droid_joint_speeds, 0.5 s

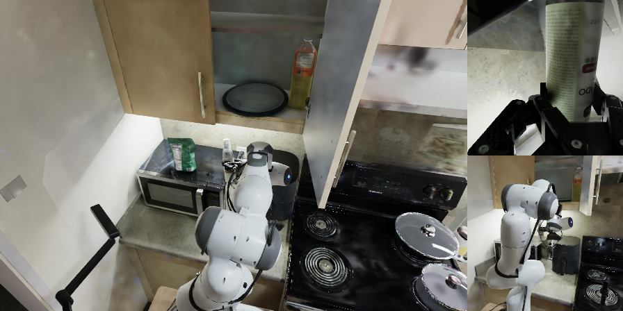R joints 33 -20 -41 -136 73 129 -101, 563 76 407, 51 80 -33, -79 58 19, 53. Camera -416 -141 1236, 77 15 -62, 19 -98 0

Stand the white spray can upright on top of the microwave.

[0.30, 0.27, -0.12, -0.12, 1.17, -0.25, -1.21, 0.85]
